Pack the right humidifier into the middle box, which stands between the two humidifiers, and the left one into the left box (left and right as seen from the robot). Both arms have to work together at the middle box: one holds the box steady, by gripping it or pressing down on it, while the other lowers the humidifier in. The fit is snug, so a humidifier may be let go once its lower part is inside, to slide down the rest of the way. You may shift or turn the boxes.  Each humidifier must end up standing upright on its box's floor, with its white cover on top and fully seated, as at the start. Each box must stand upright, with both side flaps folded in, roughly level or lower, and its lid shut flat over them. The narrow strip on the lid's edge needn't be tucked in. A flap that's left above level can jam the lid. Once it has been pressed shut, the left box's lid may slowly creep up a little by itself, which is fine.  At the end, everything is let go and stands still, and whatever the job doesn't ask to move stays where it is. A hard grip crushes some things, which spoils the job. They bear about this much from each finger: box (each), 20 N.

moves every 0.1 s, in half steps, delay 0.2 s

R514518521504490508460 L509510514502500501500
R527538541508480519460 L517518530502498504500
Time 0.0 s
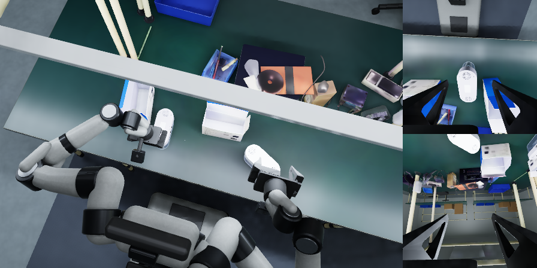C573 R554723297520562576404497528090e564743203 L453790333505600498403505524089e378735293

R547560563515470529460 L527528543502496504500e537526531
R554566578522462534473 L533528553503496502500e542516537
R556568588522462537489 L528518552506496502500
R553562593525462539500e485568589 L529512542
R539574600517478548500e502520537 L517508518
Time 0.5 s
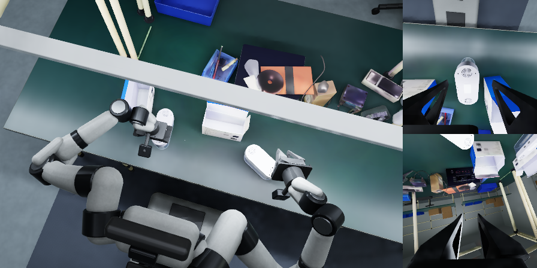C573 R566740313487556582403476502028e564755213 L457797343500600500402500521089e384739297

R525612609503486552500 L505504506e504470515
R488624582478520546500 Le495454516
R453592552462548534500 L496496509
R423562539455560529500e481520483 L496496512
R407580530443568532500e489510472 L502500504e498472509
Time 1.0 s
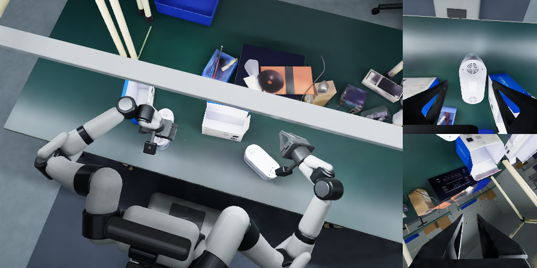C573 R570759333475551582417446509028e562764224 L460798344500600500403500523089e387737301

R403594512433570532500 Le499462512
R404588505434566530500 L496496505
R416568509445560523500 L497496508
R429550521453560519500
R421542525456560525500e508484589 Le501470508
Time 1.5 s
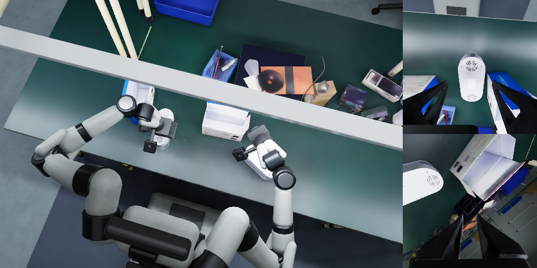C573 R550779339504584554454454576028e559765229 L460798345500600500403500523089e387733302

R423542525456560522500e587388604 Le501468508
R445550519450560513500 L498496503
R451548518450560510500e548340652
R461530521461550508500e504384631
R464510528475538506500e477430600
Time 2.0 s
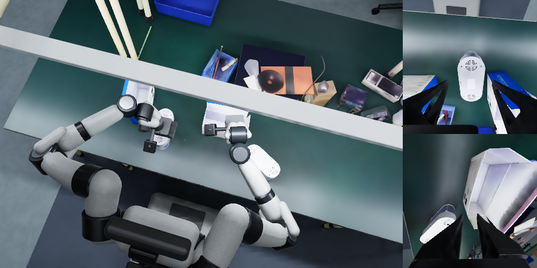C573 R530794343503599512508488599028e563754252 L460798344500600500403500522089e387729303

R473500519489518504500 Le504482505
R481502505 L501502496e502484504
R492508494
R492510494
R492510494
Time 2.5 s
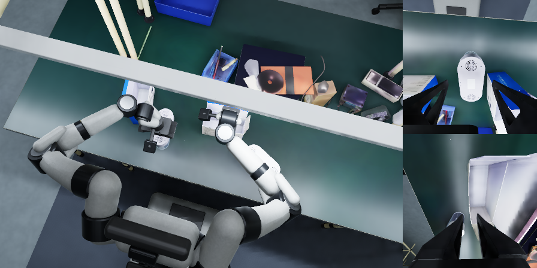C573 R526794347502600502525497597028e562741268 L460798345500600500402500522089e387728303

R492508494
R496506495
R498504496
R497504498
R497502498
hold
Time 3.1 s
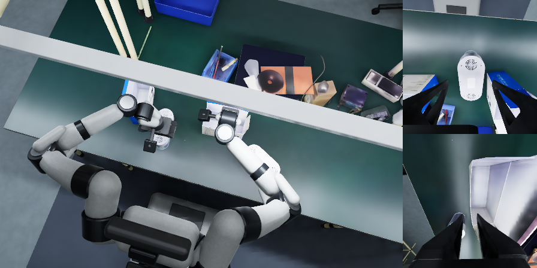C573 R526795346501600501525498597028e562742268 L460798345501600500402500522089e387728304

hold
R498522503 L500526510
R496544505 L498550519499498502500
R495558504 L503564510
R495554504e492502507 L510562497
R496546505e496492509 L508562493
R502536507 L504562495
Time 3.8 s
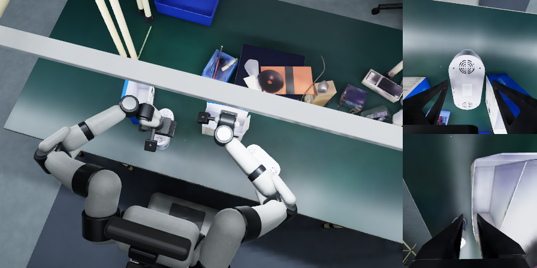C573 R524806346500600500525500597028e560745268 L459809347499600500402499521089e390734304

R506514512 L505558496
R502502507 L507556498
R501498506e504482508 L507532498
R502496507e504482508 L507510498
R507494508 L504498501
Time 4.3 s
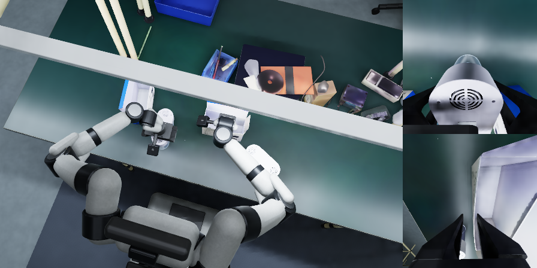C573 R524811346500600500524500597028e559745269 L458823347498600500402498520089e392742303

R508492509 L505496504
R504496505 L503494502
L503496502
hold
hold
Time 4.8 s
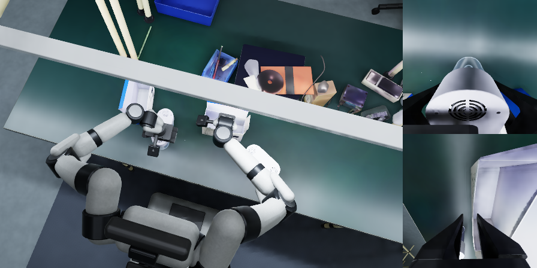C573 R524810347500600500524500597028e560743269 L459823347499600500402499521089e393743303

hold
hold
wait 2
R500500500499502502479 L500500500500500500460
R500500500499502502479 L500500500500500500460
R500500500500500500491 L500500500500500500460
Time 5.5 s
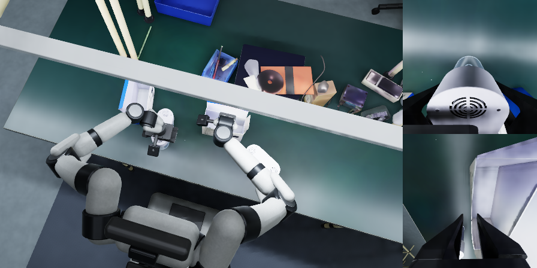C573 R524810347501600500525499597016e560743269 L459823347499600500402499521075e393743303

R498500499500500500505 L500500500502500501460
L500500500502500501460
L500500500500500500460
hold
hold
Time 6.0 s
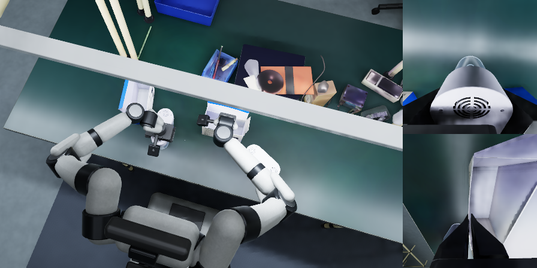C573 R525810347501600500525500597003e560743269 L459823347499600500402499521067e393742303

R503500500500490500500 L500472500
R506500499500482500500 L500442500
R508502499500476500500 L500418503
R513500500500476500500 L497414508
R516500499500478500500e515472496 L494414508
R516500499500478500500e514468498 L496414509
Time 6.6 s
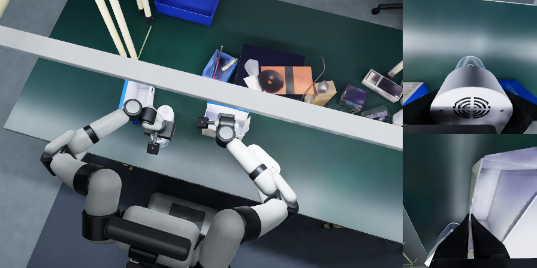C573 R525811347500600500510500600005e561741268 L460809347500600500402500521067e391736304

R514498501501476498500 L491432548502494501490
R513500500501476498500 L489450584502490501490
R511504496498476499500 L484474611502488501490
R512504497498476499500 L496482618501490498490e567494548
R516502499500476500500 L501490598501492498490e567492544
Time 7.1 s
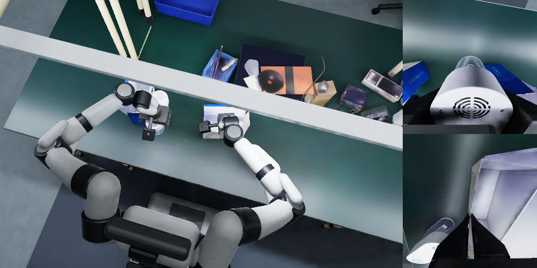C573 R526810347500600501488499599005e564737267 L456796361498600500401498515067e393728309

R516504499500476500500 L505490576502496497490
R518504499498478499500 L513494535
R517504498498478499500 L509494514
R518502499501478498500 L507494500e505480504
R518502499501478498500 L502494501e502478504
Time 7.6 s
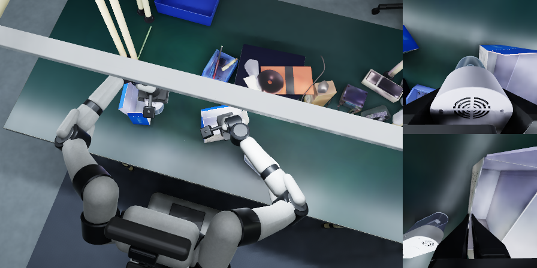C573 R528810347500600500467500594005e565734266 L455795376499600500401499510067e404728316

R517502501498478499500 L499494504
R516502502498476499500 L495498506
R516502502501476498500 L496500502
R513500502503476500500
R512498504501478498500
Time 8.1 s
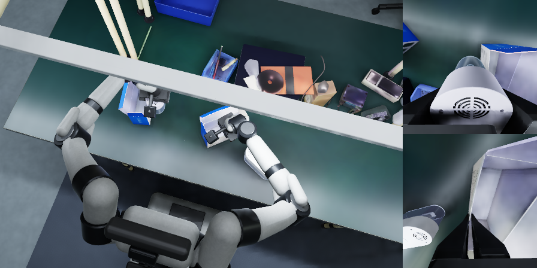C573 R530811346500600499447500585005e566732266 L456794377500600500401500511067e405726316

R515498504501480498500
R510498503501488498500
R505498504 Le503488502
R505498504 Le503488502
R505500504
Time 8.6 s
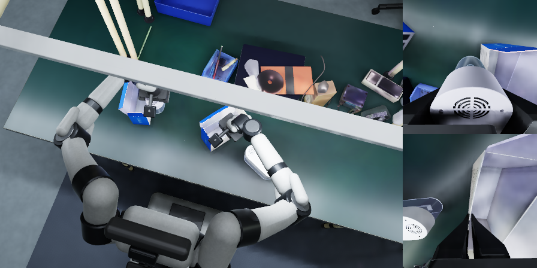C573 R532811346500600500437500577005e566731267 L456795377500600500401500511067e405725316

R505500504
R503500502
hold
hold
hold
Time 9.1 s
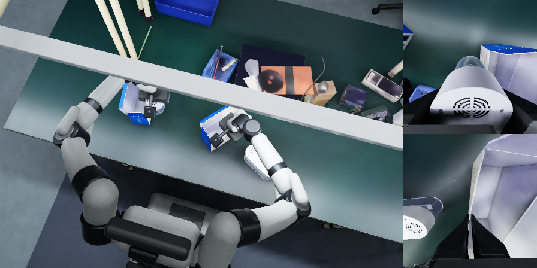C573 R532811346501600500437501577005e566731267 L456795376500600500401500512067e405724316

hold
hold
hold
R502472497500500500540 L472502504501498506490
R506444492500500500540 L444502508502496511490
R519436479500520500540 L426502509500498513490
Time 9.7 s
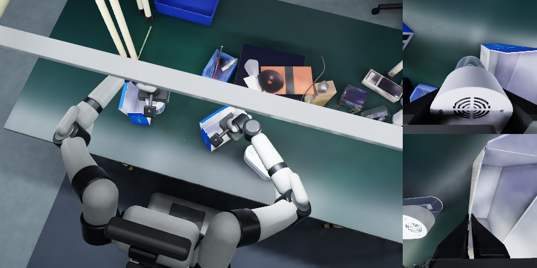C573 R532810346501600500436500577018e567730266 L455794377500600500401500511067e404724316

R535448471498540499540 L425502506499500514490
R543478457496550499540 L433508502500502513490
R541496453496556499524 L439510504502502511490
R536504449497558500508 L464522501
R532508451496556502500 L491534496498500499490
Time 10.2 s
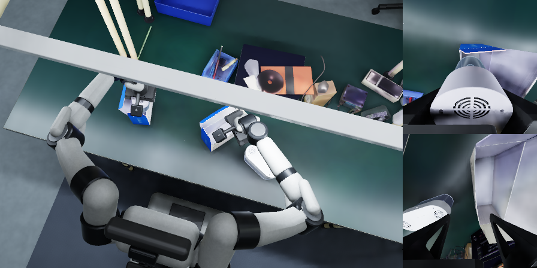C573 R540798342502600502465498594088e572723259 L438796379488599502401488509067e401723315

R535508451496556502500 L503530492498502493490
R533506453496558502500 L502518494497502490490
R530506450496558502500e510508470 L502510497497502490490
R532508451496558502500e509512472 L501504498497502490490
R529508452495556504500 L501506496497502490490
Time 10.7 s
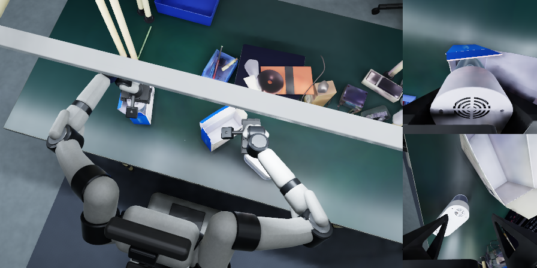C573 R549797333502600502516497599089e575721251 L435800379492600501401492508067e400725314

R531506453496556502500 L504508495497502490490
R531502459499556502500 L501508496499502492490
R529504459498554503500 L501510496499502492490
R522508461496544502500 L502508494497502490490
R514508465496534502500 L501508496497502490490
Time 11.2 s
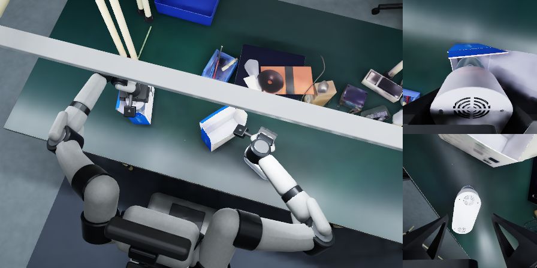C573 R558797324502600502561497579089e576723247 L436801380500600501400500509067e399727313

R501506478498518503500 L502506497498502496490
R498506486498506503500 L504506495499502502490
R493506490 L505508494500502507490
R494502491 L502506497501500508490e505488504
R496502492 L502506497500500507490e505490504
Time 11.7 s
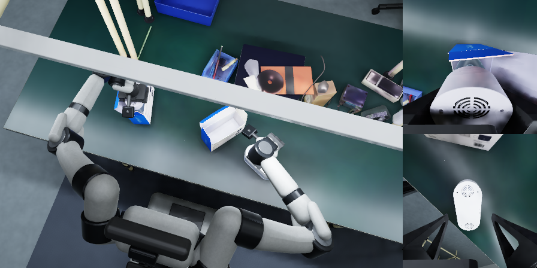C573 R560798321501600502573498569089e577725245 L435802380502600500400502509067e399728313

R496502492e502488501 L502504497
R496502495e500490503 L500504497
hold
L497502498
R501504496
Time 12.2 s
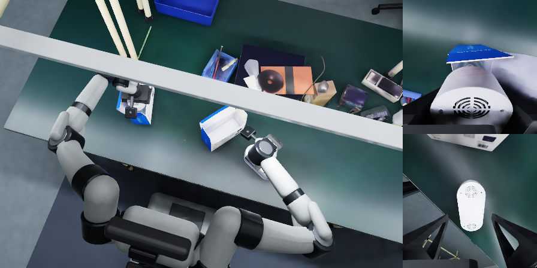C573 R559798320500600501573499569089e577724245 L437803379500600500400500509067e400727314

hold
hold
hold
hold
L496500499
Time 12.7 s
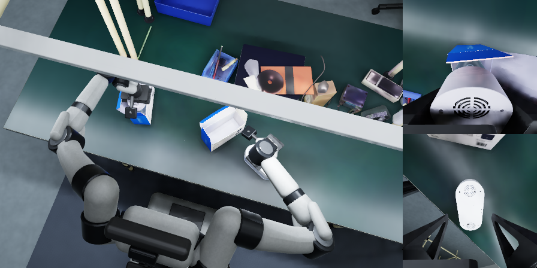C573 R559798320500600501573499569089e577724245 L437803379499600500400499509067e400727314

L493500500
L494500501
hold
hold
hold
R506524495500498500500 L497500500500500500514
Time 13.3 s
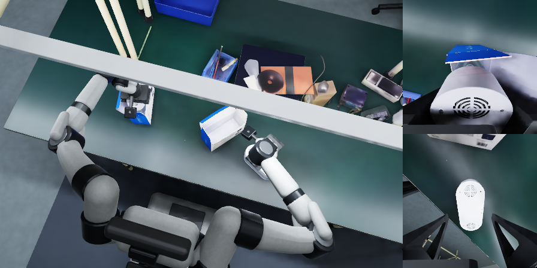C573 R559798320500600501573499569089e577725244 L436803379499600500400499510067e400727314

R514550488 L497500500501500498510
R512568487 L497502500500500500509
R508568493 L500502500
R498562503 L531486496501502498500
R494562505 L555468494505506496500
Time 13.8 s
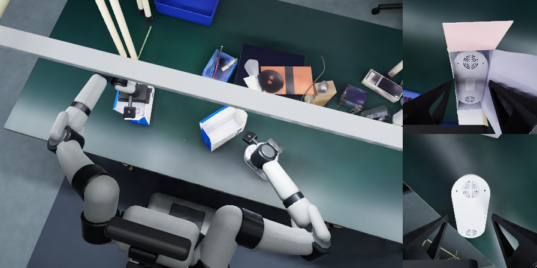C573 R562809317500600500572500569089e576729243 L435803379499600500400499509075e400727313

R495562504 L600466491513514490500
R494562501 L623470493521518486500
R495536504 L629492462529530479500
R495512504 L622510435534538475500
R498498506 L603524405539544472500
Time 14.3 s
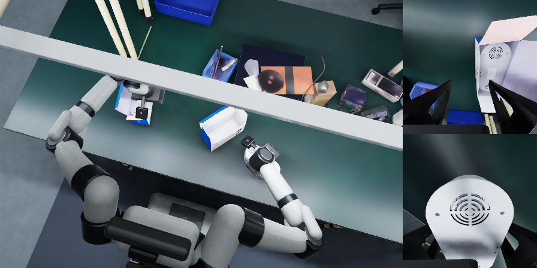C573 R561823317500600500572501569089e574737244 L458795377508598516403504524075e397729310

R501498506 L585528398545546471500
R499498504 L584530386544548468500
R499498504 L584530386543548467500
R499498504 L584528386541548469500
R499498504 L584526386539546472500
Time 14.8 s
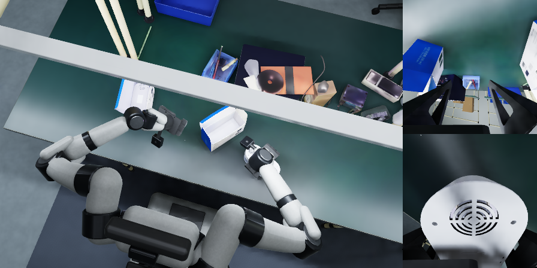C573 R561823318500600500572500569089e574738244 L482800355544579544424507564075e387740299

L569520406528536476500
L554510428523528480500e535354589
L517488488522516491500e532366584
L503474520524508495500e524412551
L504476521511504498500
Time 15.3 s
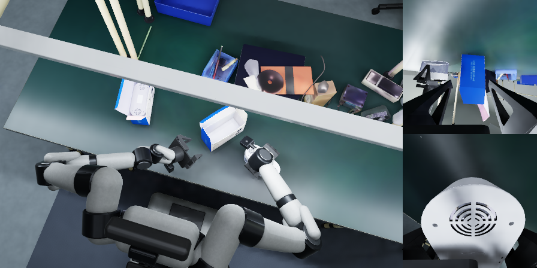C573 R561823318500600500572500569089e574738244 L496807333567560543445503583075e386739295

L513482512
L510492500
L507494498
L507494498
L507496498
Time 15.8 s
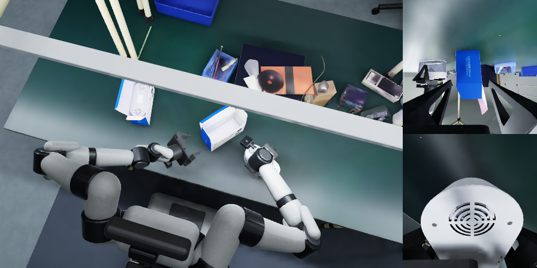C573 R561823318500600500572500569089e574738244 L495806335568558545446498584075e388730301

L506496499
L503496500
hold
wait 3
R500500500498498499460 L519512512500496500514
R500500500498498499460 L539524525500492500514
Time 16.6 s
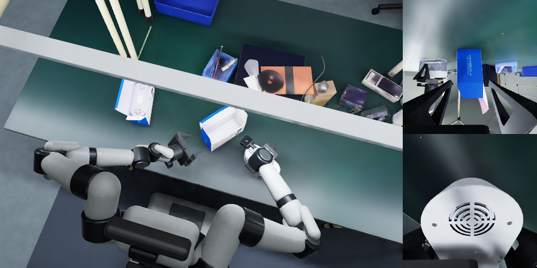C573 R561823318500600500572500569089e574738244 L496805334569558544446499584075e390731301

R498500499500500500460 L545532527500494500509
R499502494499500502460 L539536515e548518529
R500472497499498502460 L532534514e547504531
R500444500500498500460 L533520520
R485432514501474498490 L535516519
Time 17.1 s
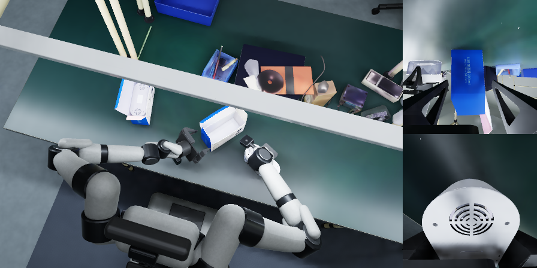C573 R561822318500600500572500570068e574736245 L504812340567558546443500582089e397736305

R471442525501452498490 L531524519
R463456529500440500490 L518520506e534494518
R468456536503440500490 L508512493e525476519
R471460535502440497490
R469466531500442497490 L501496506
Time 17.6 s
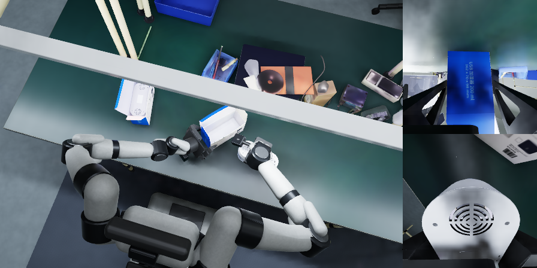C573 R553809324499600500540500592068e576727246 L510816343568558545444501583089e405737309

R467468530501442498490 L497502500
R459466534503438500490 L496506499e516480512
R461468531501440498490e496502515 L498504499e519474515
R461468531501440498490e495508519
R462468534500442500490 L503496502
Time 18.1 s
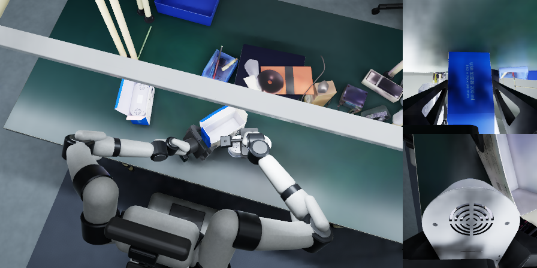C573 R544802330500600500487500599068e575722250 L509816343567558546444499583089e407734311

R461470531500442500490
R471470531503454500490 Le519476512
R478472526503464500490 Le520474513
R491484516501482498490
R498490509501494498490
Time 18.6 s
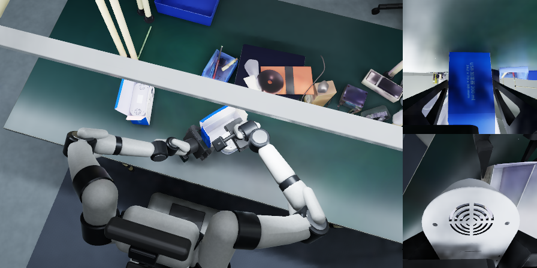C573 R535796336500600499445500584068e574723255 L510815344567558546444500583089e409731313

R502494504
R504496505
R504496505
R504496505
R502496504 L500504497
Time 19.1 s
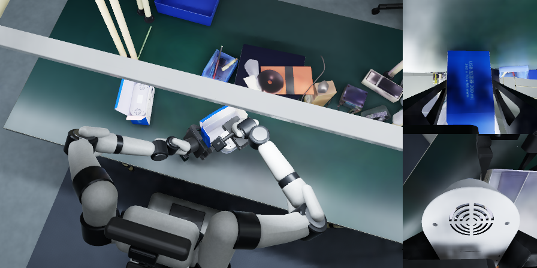C573 R535795337500600499443501582068e573723256 L510814345568557547443499582089e410730313

R500496503
hold
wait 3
L500500500500498500495
L500500500500498500495
L500500497500500500495
